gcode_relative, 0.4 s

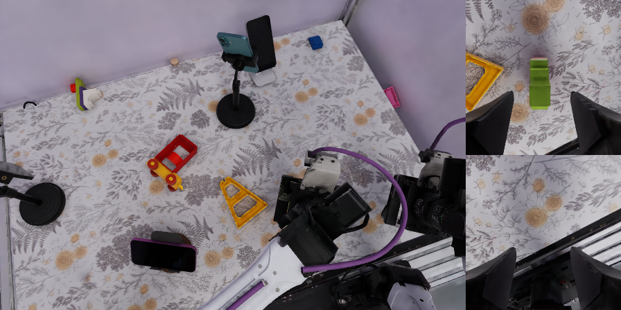R 137 -380 129, 33 -20 -92, -51 -86 0, 61. L 220 -185 119, 50 -30 -81, -50 -87 2, 61. Camera 149 -6 782, 33 -10 -94, -30 -95 0

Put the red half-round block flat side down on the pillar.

T1 G91 G1 X35.8 Y41.3 Z1.5 A1.2 B-3.4 C3.7 S61.3
T2 G91 G1 X-13.5 Y41.1 Z19.4 A1.0 B0.1 C1.3 S60.9
